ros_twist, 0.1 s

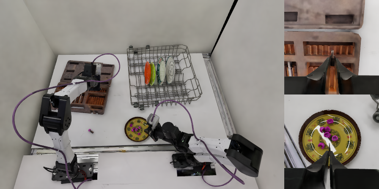R 167 -82 64, 55 73 -41, 80 -60 0, 2. L 469 191 72, 58 -8 -81, -15 -99 0, 10. Camera -166 -9 984, 52 -7 -85, -10 -99 2

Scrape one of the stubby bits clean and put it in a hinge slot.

right_twist: {linear: {x: 0.000, y: 0.000, z: 0.000}, angular: {x: 0.00, y: 0.00, z: 0.00}}
right_gripper: {position: 0.000}
left_twist: {linear: {x: -0.006, y: 0.003, z: 0.004}, angular: {x: 0.00, y: 0.00, z: 0.00}}
left_gripper: {position: 0.000}
